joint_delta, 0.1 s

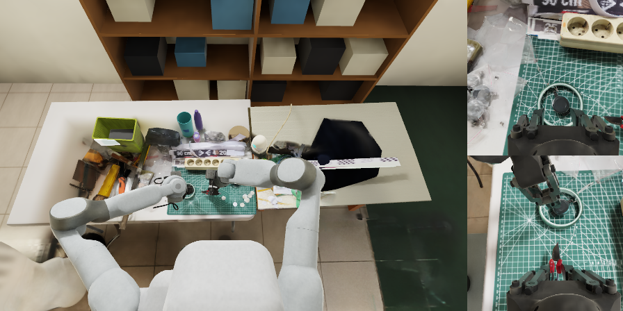R joints 32 78 -107 79 77 -21 -22, 473 58 31, 0 34 -94, 100 0 0, 21. L joints -12 -45 75 -99 -135 14 -62, 475 179 50, 31 5 -95, 13 -99 -1, 43. Camera 59 -45 1292, 44 -2 -90, -1 -100 1

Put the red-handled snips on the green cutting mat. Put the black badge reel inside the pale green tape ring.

R480508501486494503504479 L484545477449489524475501
